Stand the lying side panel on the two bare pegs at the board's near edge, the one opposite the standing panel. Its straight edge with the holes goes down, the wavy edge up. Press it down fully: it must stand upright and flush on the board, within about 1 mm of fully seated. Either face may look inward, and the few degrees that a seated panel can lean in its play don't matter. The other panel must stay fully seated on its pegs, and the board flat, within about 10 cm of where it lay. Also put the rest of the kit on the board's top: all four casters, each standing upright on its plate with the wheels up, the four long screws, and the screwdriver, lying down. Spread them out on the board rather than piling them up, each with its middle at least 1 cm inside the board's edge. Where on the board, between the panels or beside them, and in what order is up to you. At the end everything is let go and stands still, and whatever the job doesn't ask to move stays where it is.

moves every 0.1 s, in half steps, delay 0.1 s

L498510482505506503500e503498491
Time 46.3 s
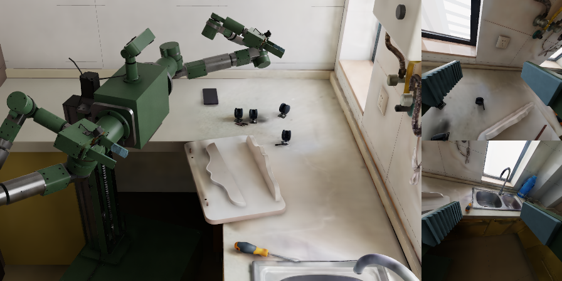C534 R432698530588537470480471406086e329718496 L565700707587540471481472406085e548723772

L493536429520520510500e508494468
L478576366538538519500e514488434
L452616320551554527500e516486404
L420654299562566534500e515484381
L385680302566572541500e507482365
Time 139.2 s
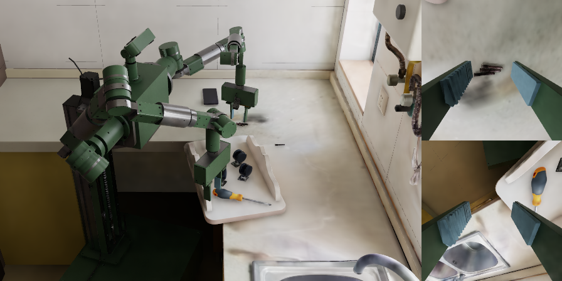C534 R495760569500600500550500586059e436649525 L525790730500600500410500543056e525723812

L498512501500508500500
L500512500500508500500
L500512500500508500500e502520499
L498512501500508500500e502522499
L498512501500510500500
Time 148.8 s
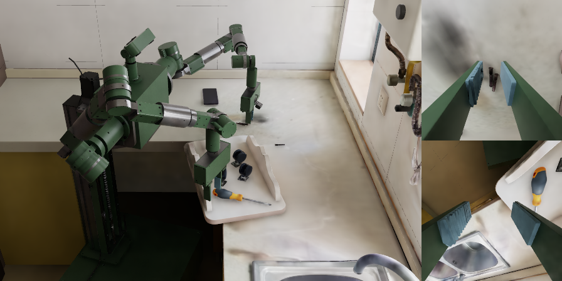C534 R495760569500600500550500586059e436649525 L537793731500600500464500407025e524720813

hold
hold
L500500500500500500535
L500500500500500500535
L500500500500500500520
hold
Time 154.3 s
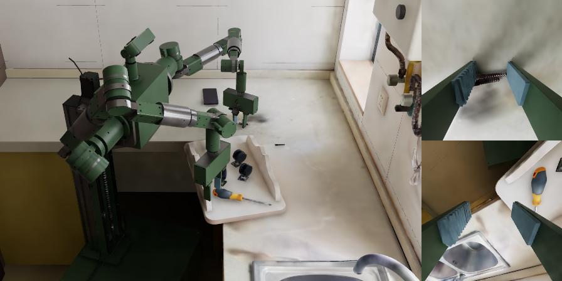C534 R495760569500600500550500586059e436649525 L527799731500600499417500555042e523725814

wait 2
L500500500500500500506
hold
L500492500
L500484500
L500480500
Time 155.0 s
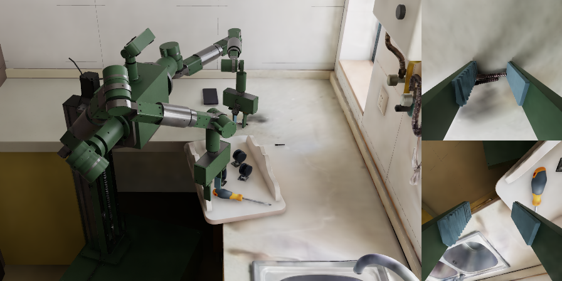C534 R495760569500600500550500586059e436649525 L527798731500600500417500555041e523726814

L502478499
L502476499
L500476500
L500476500
L500476500e501502497
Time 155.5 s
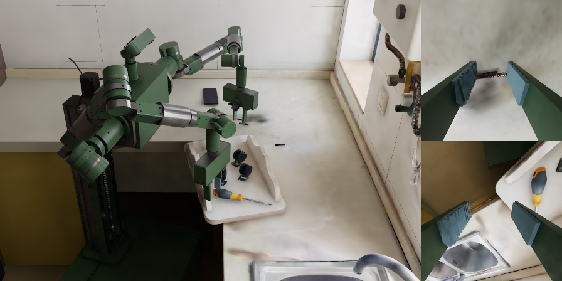C534 R495760569500600500550500586059e436649525 L527792732500600500417500555041e523723814

L502478499e503504497
L500482500
L500490500
hold
hold
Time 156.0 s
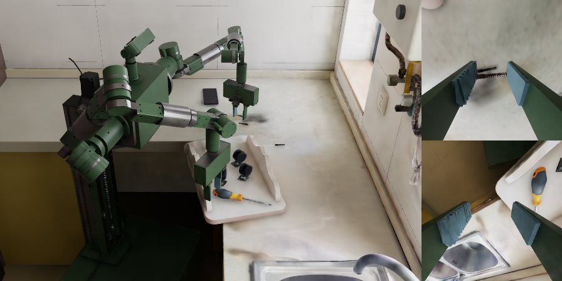C534 R495760569500600500550500586059e436649525 L527788732500600500417500555041e524723813

hold
L500498494e506498494
L497498478500498500500e518494479
L494496458499494498500e535490459
L489494441499492498500e549486439
L482494426500490500500e558482421
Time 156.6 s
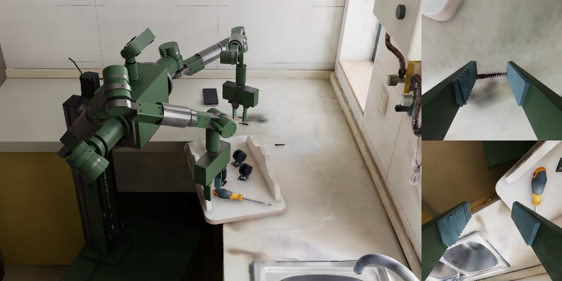C534 R495760569500600500550500586059e436649525 L526787725501600500415501552041e529721807

L472496417500490500500e562478403
L463496409499490498500e562478390
L454498408500490500500e557480380
L445500411500490500500e549482376
L439500417500490500500e538484375
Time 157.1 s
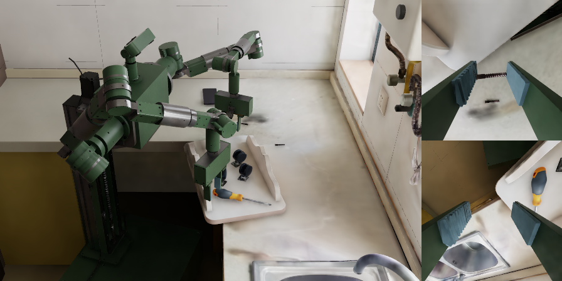C534 R495760569500600500550500586059e436649525 L517786703501600500409501541041e543716781

L437502426501490502500e530486382
L439502438501492502500e519488394
L446502453501494502500e512492411
L457502466501494502500e507494432
L475502481e503498459
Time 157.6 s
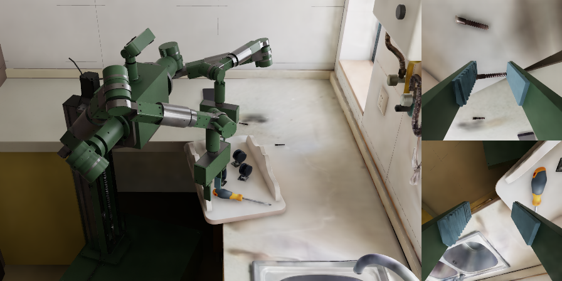C534 R495760569500600500550500586059e436649525 L502787687500600500406500533041e550713755

L491502492e501500483
hold
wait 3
L500508500
L500516500
L500520500
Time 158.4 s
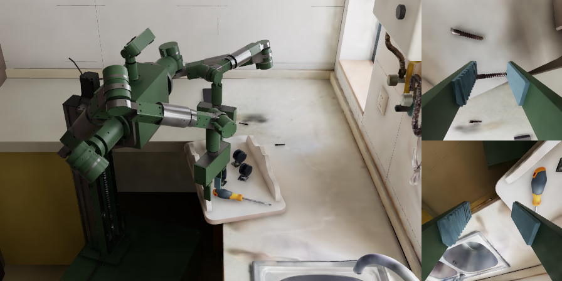C534 R495760569500600500550500586059e436649525 L500788685500600500405500532041e550714751

L500522500
L500522500
L498520501
L498510501500500500518
L500504500500500500518e501514497
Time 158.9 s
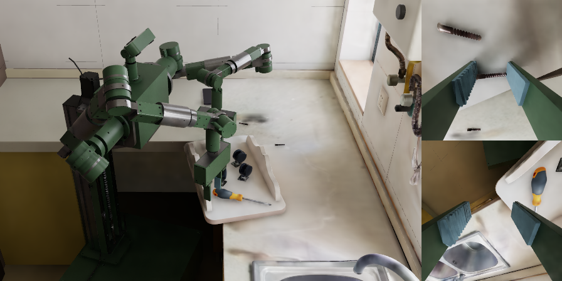C534 R495760569500600500550500586059e436649525 L500793685500600500405500532047e550717750

L502500499500500500507e502512499
hold
hold
hold
L500492500
L500484500
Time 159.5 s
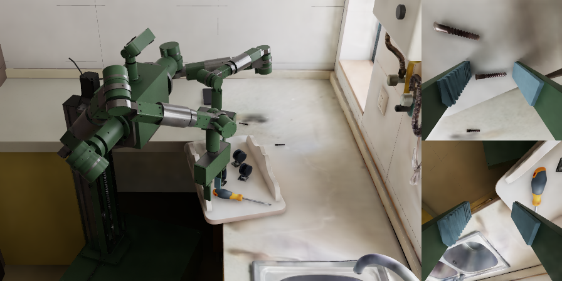C534 R495760569500600500550500586059e436649525 L500793685500600500405500532059e551719750

L500478500500500500492
L500474500500500500492
L500474500500500500481
L502474499500500500483
L502476499500500500481
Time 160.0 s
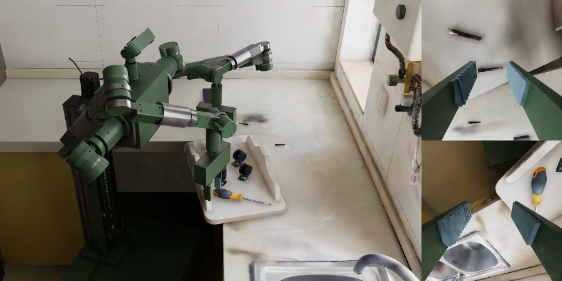C534 R495760569500600500550500586059e436649525 L499787685499600500405499532040e550715750

L500478500500500500486
L500488500500500500494e501502497
Le501508496
hold
hold
